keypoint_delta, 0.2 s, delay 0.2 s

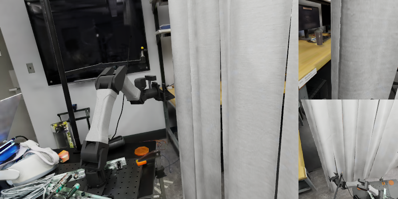R 79 307 1076, 89 2 45, 45 -3 -89, 74. Camera 454, -4 28 96, 99 13 0

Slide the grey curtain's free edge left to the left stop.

R499500501496500504501500496
